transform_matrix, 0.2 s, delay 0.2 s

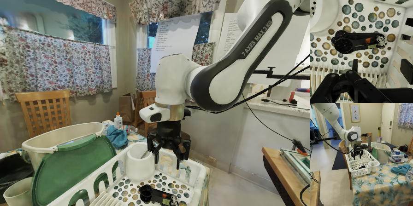R 550 175 168, -4 1 -100, -100 -7 4, 69. Camera 456 522 476, 38 -89 -26, -91 -41 4
matrix: 0.070 -0.997 -0.036 0.550 -0.997 -0.071 0.006 0.175 -0.009 0.035 -0.999 0.168; gripper: 0.069

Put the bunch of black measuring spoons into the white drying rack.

matrix: 0.065 -0.996 -0.058 0.586 -0.998 -0.066 0.013 0.183 -0.017 0.057 -0.998 0.232; gripper: 0.088
